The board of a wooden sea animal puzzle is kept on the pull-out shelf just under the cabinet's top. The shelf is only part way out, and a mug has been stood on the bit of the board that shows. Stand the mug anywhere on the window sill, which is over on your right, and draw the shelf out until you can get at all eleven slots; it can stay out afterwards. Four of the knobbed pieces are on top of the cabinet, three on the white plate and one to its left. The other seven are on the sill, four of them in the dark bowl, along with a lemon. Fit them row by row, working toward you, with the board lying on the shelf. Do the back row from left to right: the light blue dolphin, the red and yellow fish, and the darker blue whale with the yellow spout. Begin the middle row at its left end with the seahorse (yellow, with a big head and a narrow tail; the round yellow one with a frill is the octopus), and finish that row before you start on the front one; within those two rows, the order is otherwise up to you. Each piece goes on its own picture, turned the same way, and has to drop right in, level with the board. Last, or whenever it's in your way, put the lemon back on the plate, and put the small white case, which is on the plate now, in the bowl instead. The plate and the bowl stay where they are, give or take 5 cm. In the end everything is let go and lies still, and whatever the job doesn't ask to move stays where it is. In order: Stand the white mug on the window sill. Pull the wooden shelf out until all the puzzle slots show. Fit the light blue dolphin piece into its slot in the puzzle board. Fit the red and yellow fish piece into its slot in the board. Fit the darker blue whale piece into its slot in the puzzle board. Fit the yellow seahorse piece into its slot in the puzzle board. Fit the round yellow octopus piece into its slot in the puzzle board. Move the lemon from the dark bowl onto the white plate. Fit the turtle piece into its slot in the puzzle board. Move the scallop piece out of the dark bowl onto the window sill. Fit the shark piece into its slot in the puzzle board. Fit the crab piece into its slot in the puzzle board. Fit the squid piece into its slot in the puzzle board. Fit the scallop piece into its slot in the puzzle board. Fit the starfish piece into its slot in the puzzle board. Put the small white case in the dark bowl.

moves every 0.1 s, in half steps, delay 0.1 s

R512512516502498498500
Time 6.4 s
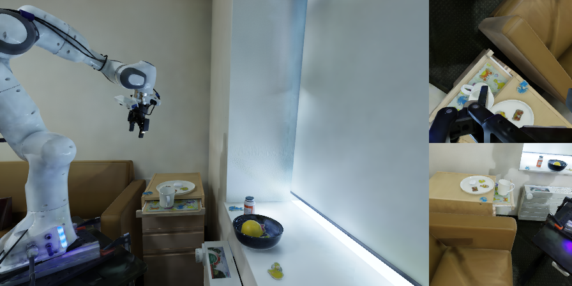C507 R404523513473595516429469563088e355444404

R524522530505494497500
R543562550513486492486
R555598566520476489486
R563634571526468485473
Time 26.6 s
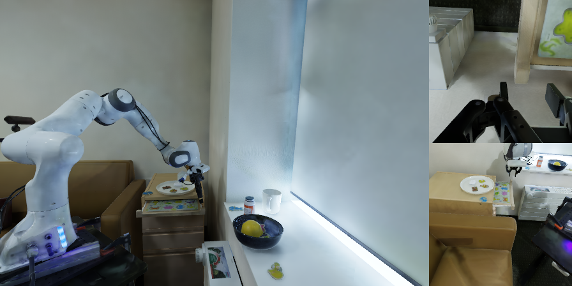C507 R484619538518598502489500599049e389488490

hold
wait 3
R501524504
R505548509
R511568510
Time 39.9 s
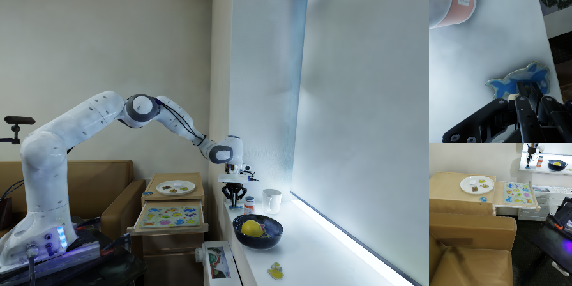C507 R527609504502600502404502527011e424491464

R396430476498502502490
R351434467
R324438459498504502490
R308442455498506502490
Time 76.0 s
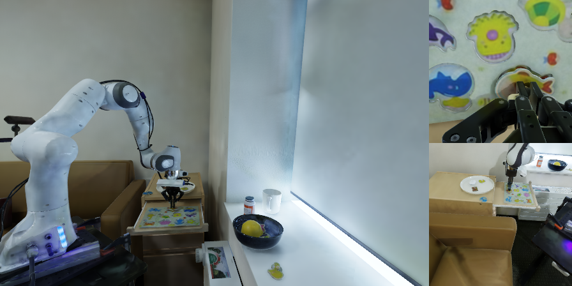C507 R443628541497600499400497509011e397477479

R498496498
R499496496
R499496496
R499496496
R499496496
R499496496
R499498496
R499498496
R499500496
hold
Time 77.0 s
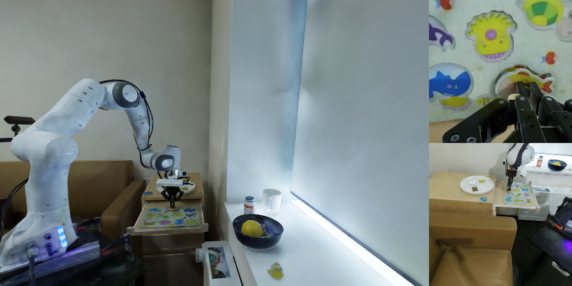C507 R442628541497600499400497509011e397477479

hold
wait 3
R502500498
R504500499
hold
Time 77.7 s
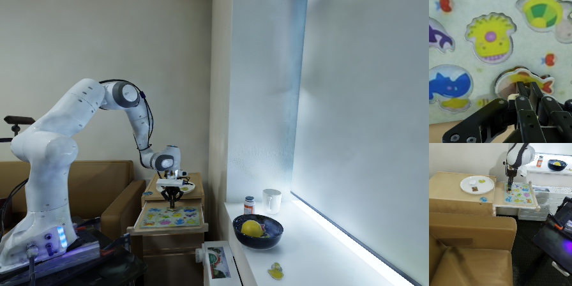C507 R442628540497600499400497510011e397477479

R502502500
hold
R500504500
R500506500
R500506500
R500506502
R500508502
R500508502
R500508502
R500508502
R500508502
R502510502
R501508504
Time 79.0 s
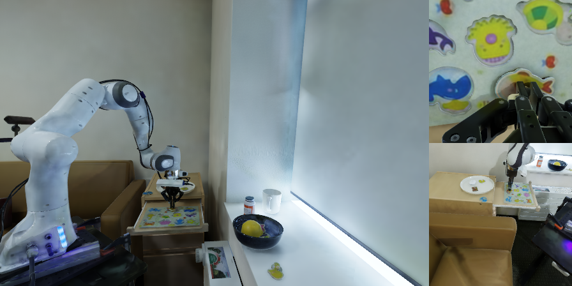C507 R442628539497600499401497510011e397477479

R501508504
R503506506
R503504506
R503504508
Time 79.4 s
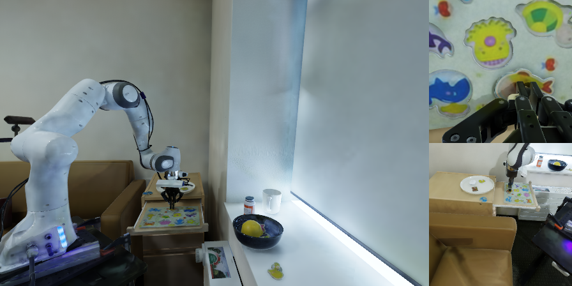C507 R442629539497600498401497510011e397477479

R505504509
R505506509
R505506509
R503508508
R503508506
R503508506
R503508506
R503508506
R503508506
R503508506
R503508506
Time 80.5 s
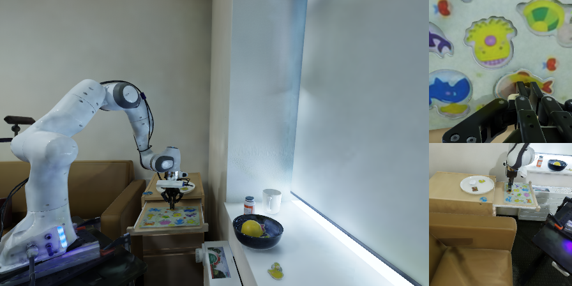C507 R442630539497600498401497510011e397478480

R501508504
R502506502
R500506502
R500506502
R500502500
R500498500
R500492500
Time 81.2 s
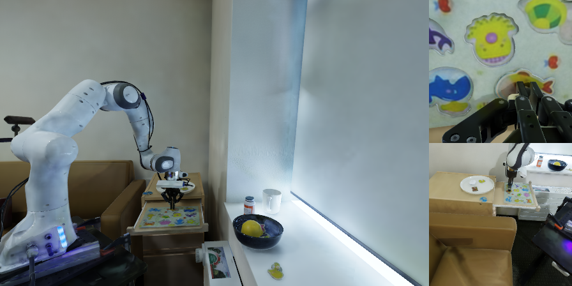C507 R443630540497600499400497509011e397478480

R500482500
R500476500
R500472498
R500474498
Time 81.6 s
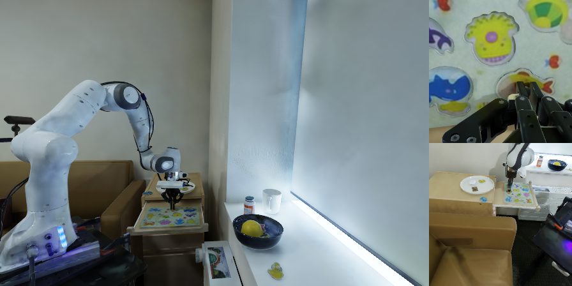C507 R443630540497600499400498509011e398478480

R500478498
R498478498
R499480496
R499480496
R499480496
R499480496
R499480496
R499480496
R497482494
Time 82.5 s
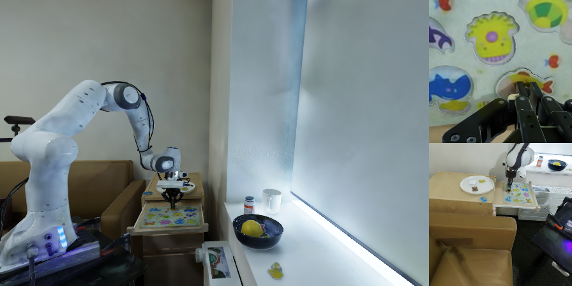C507 R443629541498600500400498509011e397478480

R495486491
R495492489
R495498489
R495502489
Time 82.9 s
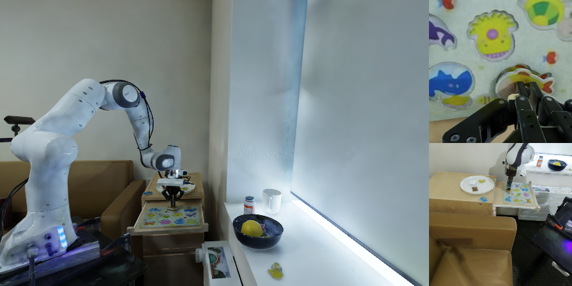C507 R443627541497600500401497510011e397477479

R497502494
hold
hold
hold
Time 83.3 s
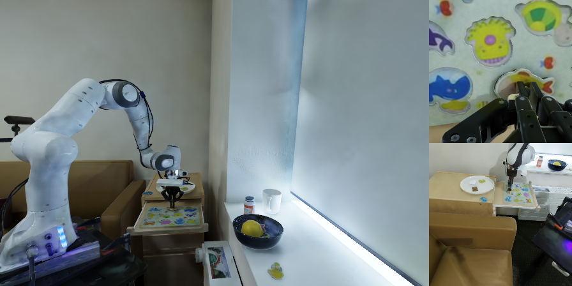C507 R443628540497600499401497510011e397477479

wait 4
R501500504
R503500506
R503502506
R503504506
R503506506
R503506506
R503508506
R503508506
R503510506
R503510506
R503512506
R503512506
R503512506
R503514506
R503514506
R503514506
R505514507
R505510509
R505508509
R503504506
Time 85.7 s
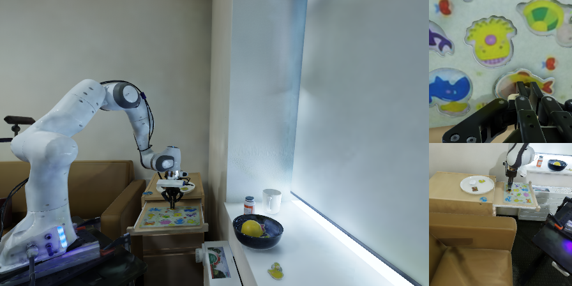C507 R443629540497600498400497509011e398478479

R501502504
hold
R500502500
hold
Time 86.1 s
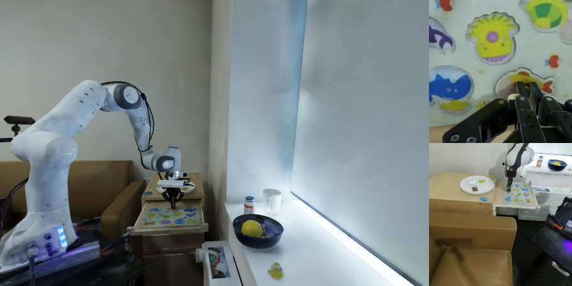C507 R443630541497600499400497509011e398478480

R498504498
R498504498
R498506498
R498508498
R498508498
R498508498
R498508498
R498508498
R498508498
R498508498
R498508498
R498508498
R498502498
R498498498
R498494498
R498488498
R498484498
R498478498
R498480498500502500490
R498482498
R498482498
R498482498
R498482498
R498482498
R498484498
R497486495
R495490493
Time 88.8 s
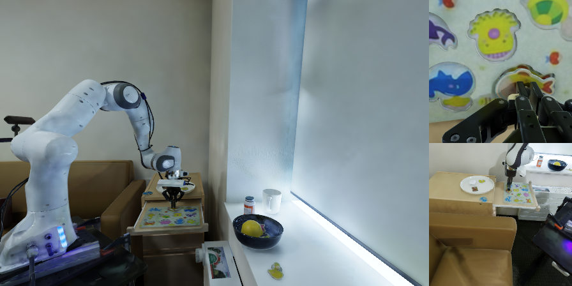C507 R444628542498600500400498509011e398478480

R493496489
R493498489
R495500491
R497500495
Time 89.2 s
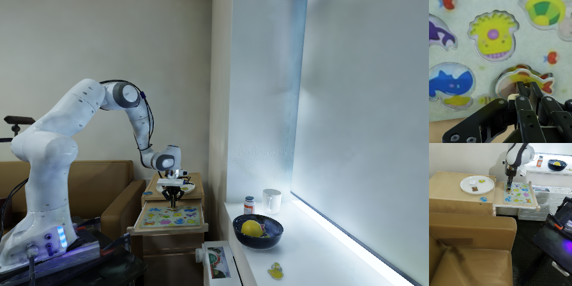C507 R443628541497600500401497510011e397477479

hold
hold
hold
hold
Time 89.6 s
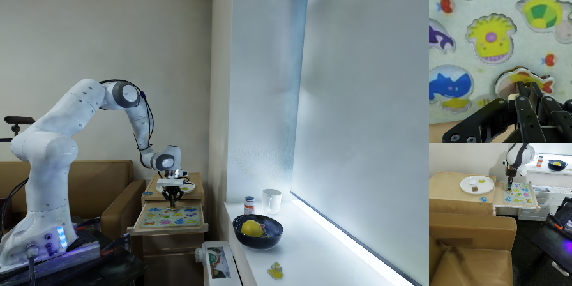C507 R443628541497600499401497510011e397477479

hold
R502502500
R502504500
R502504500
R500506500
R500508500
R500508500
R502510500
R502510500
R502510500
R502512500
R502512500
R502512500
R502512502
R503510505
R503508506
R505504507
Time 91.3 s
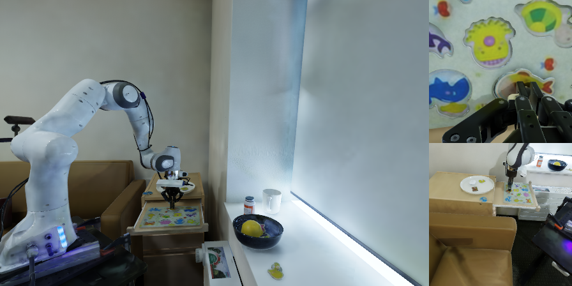C507 R442629540496600498401497510011e397477479

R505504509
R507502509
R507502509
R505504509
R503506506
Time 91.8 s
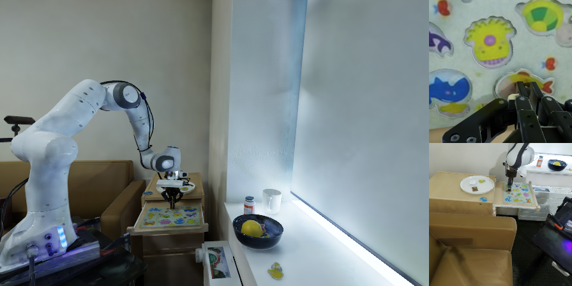C507 R443629540497600498401497510011e397478480

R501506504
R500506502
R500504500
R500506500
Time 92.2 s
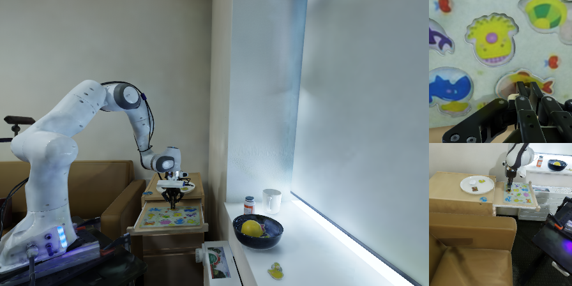C507 R443630541497600499401497510011e398478480

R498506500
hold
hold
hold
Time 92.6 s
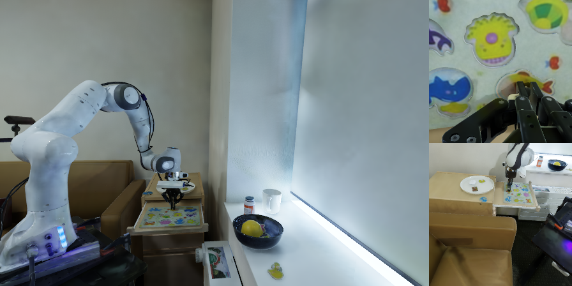C507 R443631541497600499401497510011e398479480

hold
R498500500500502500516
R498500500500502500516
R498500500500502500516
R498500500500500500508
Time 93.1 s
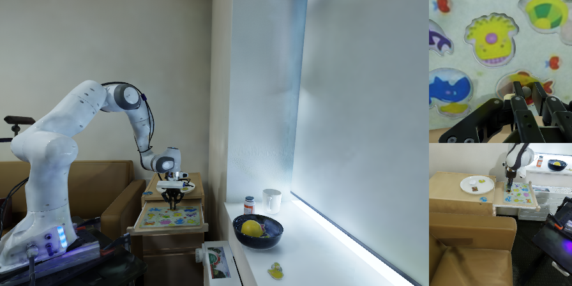C507 R443631541497600499401497510023e398479480

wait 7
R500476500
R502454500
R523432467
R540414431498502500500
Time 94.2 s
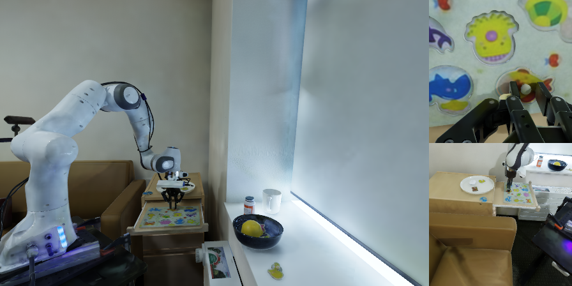C507 R444629542498600500401498510027e398478479

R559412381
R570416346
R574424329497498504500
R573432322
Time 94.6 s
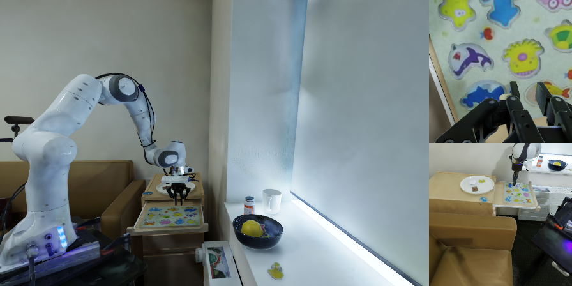C507 R455620529500600500401500514027e399471472

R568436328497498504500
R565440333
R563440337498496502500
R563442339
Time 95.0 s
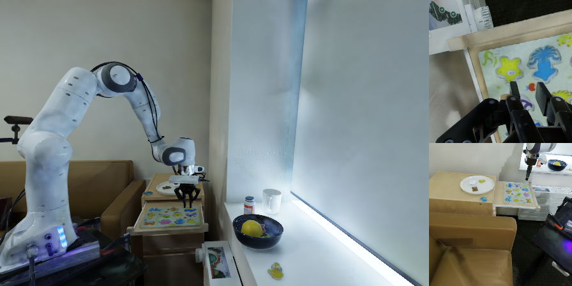C507 R472612502501600499401501516027e403463459

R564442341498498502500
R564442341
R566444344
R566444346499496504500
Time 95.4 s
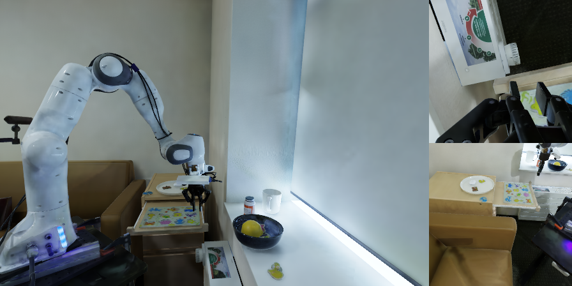C507 R483606481502600499402503518027e405460450

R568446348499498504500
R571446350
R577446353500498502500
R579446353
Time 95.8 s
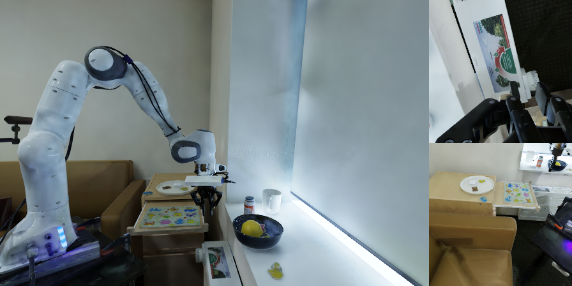C507 R496600458503600498402503520027e407458441

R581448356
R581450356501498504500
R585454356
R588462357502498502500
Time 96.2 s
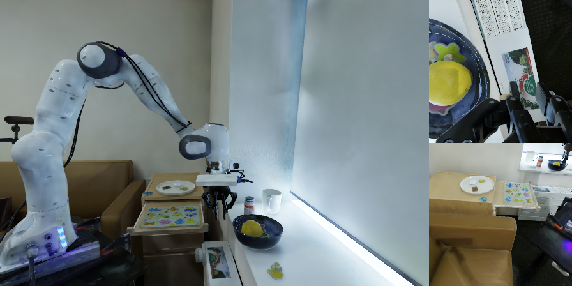C507 R508592434504600497402505521027e410458434

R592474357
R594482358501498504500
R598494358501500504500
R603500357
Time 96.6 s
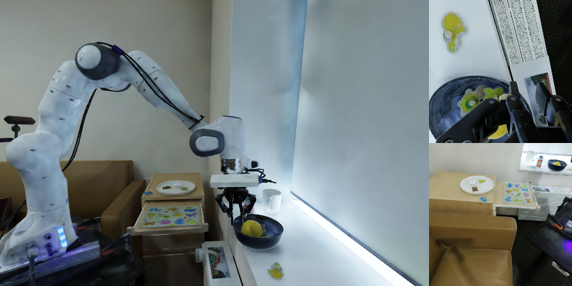C507 R523586409506600497403506523027e417463427

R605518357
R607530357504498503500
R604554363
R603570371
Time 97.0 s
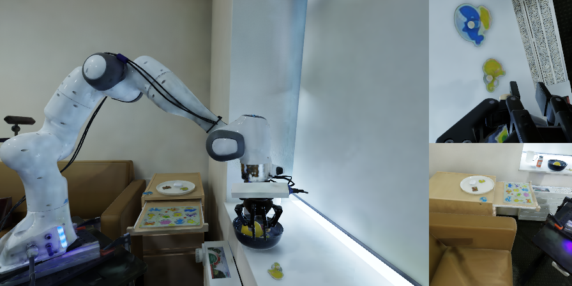C507 R536587386506600496403507525027e427474420

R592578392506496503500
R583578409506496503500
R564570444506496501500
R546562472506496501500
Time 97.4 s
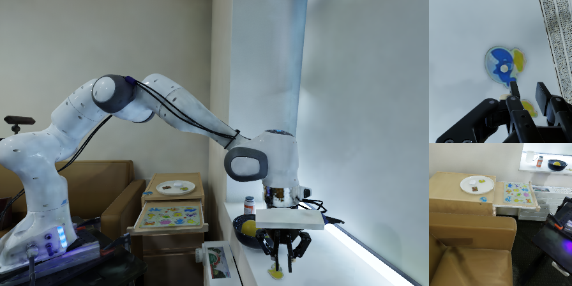C507 R545597371505600495403506525027e436487413

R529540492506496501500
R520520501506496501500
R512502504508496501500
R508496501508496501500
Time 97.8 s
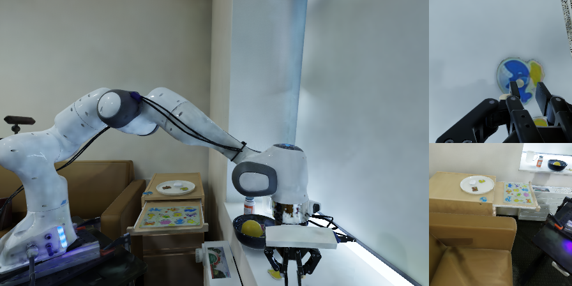C507 R549604369506600494403507525027e439497410

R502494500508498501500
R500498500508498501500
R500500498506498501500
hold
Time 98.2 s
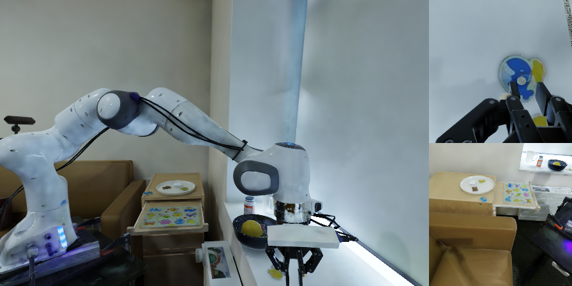C507 R550603369505600497403506525027e439497410

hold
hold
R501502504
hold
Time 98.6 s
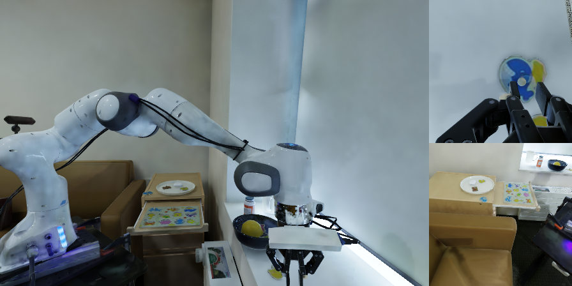C507 R550603369505600498403506524027e439498409

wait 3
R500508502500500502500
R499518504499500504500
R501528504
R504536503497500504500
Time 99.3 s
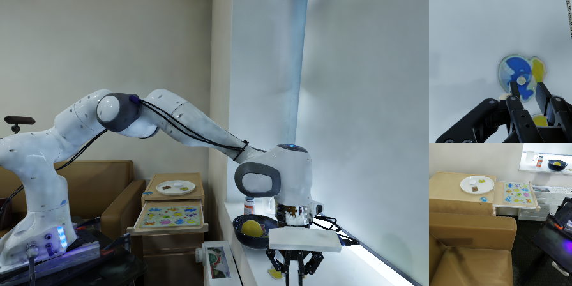C507 R550604370504600498403505524027e440499409

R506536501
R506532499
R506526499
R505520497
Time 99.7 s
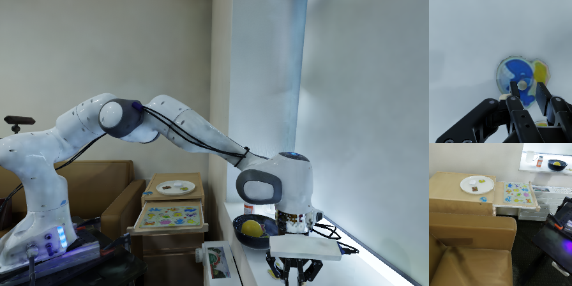C507 R550610370503600498403503523027e441503409

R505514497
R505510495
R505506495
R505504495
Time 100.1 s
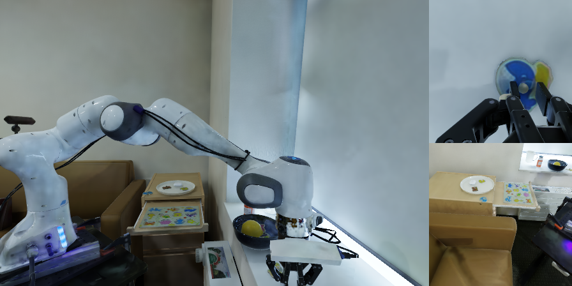C507 R550612370502600498403503522027e441505408

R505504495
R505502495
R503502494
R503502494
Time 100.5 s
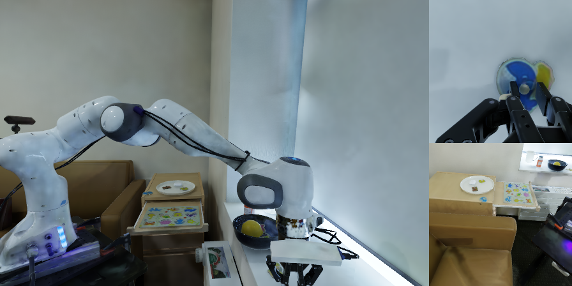C507 R550612370503600498403503522027e441505408

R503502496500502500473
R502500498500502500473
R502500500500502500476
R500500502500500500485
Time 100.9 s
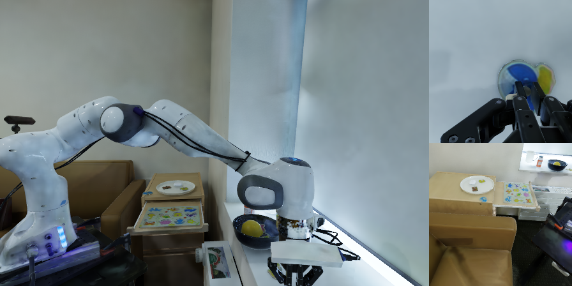C507 R550612370503600498403503524011e441506408

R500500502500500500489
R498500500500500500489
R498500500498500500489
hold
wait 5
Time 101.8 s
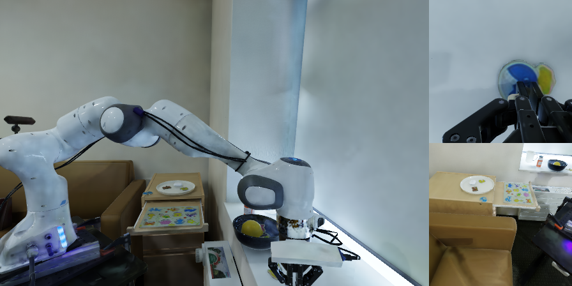C507 R551612370503600498403504524011e441506408

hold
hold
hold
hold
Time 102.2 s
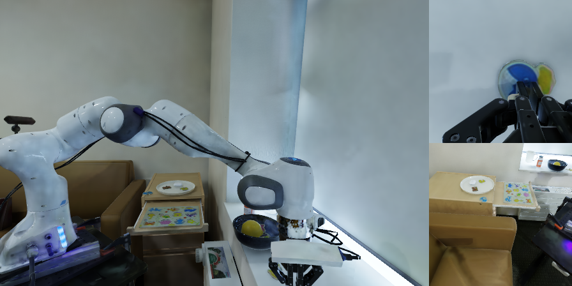C507 R551612370504600497403504524011e441506408

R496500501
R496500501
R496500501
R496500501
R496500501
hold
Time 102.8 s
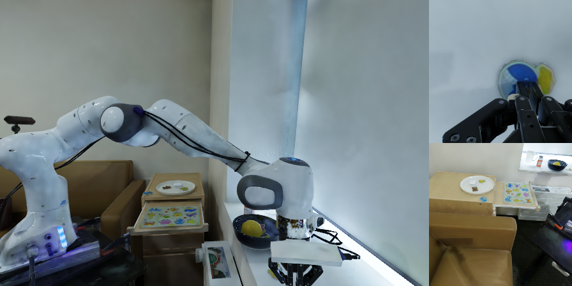C507 R551612370504600497403504524011e441506408

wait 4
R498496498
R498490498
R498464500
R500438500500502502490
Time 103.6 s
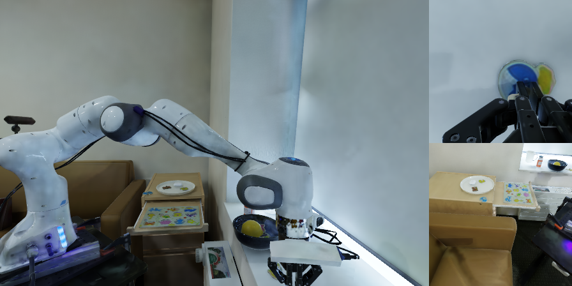C507 R550612370503600497403504524011e441504409

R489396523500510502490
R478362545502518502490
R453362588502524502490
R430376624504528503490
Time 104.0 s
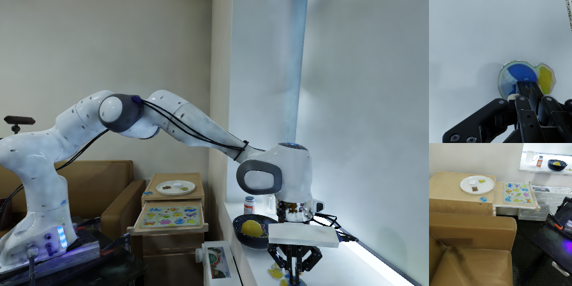C507 R550601373504600496404505529011e439497412

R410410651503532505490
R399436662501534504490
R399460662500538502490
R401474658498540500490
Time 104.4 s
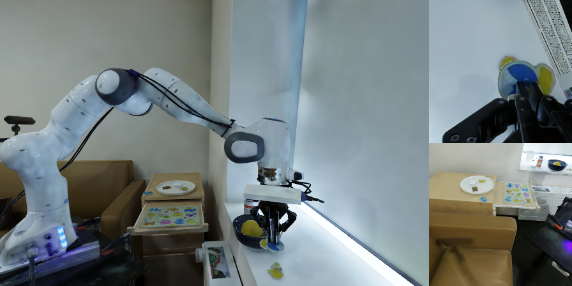C507 R541588396501600497410502544011e431479423

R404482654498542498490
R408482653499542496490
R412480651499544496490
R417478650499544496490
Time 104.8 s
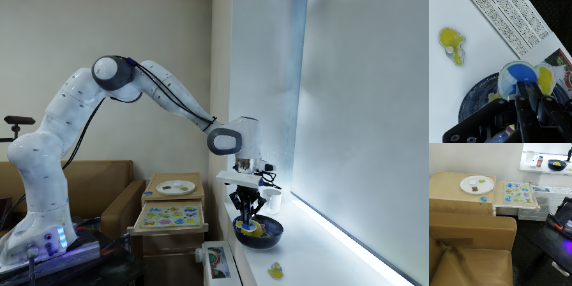C507 R524588425498600496423501564011e420467435

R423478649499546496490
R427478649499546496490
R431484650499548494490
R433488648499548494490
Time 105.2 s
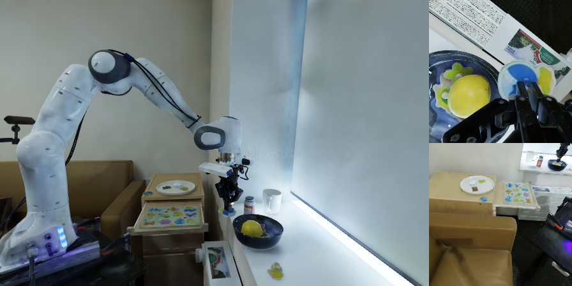C507 R511588450496600496440501580011e411461443

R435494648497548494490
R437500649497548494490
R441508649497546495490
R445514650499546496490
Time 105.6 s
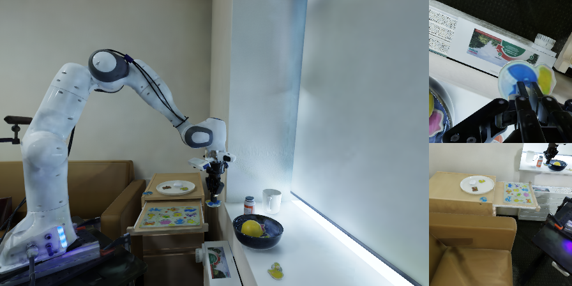C507 R499590472496600495459503591011e405459449

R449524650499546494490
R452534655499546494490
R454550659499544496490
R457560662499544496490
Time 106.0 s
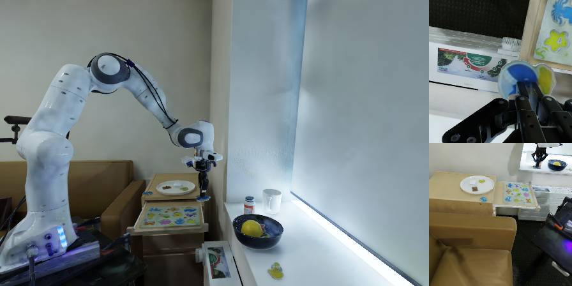C507 R486594494495600494480505598011e401460457

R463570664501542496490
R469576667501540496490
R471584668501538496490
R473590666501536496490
